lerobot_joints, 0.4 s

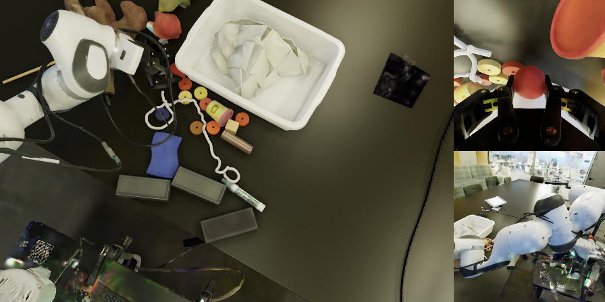R joints 73 91 -58 -78 34 140 82, 674 249 38, 40 -52 -75, 78 62 -1, 43. Camera 286 -114 1029, 25 14 -96, 48 -88 0
{"j1.pos": 72.8, "j2.pos": 91.3, "j3.pos": -57.7, "j4.pos": -77.7, "j5.pos": 33.6, "j6.pos": 139.7, "j7.pos": 82.4, "grip.pos": 49}

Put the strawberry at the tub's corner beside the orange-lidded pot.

{"j1.pos": 70.5, "j2.pos": 89.7, "j3.pos": -54.9, "j4.pos": -75.9, "j5.pos": 32.6, "j6.pos": 140.0, "j7.pos": 82.2, "grip.pos": 9}
